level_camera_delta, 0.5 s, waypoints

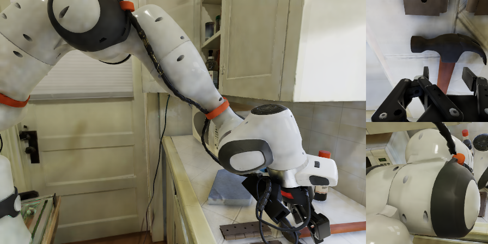R 317 358 398, 40 91 6, -11 -2 99, 60. Camera 366, 0 19 98, 100 0 0

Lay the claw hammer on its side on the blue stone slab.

R503502500500500499461
